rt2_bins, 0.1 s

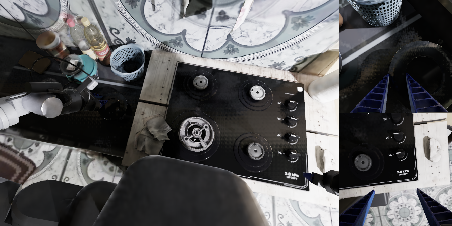R 198 -438 276, 27 -3 -96, -10 -100 0, 86. L 388 363 66, 51 -32 -80, -53 -85 0, 34. Camera 139 -1 800, 31 6 -95, 19 -98 0

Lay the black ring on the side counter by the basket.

0 128 128 128 128 128 128 43 127 130 118 128 129 130 217
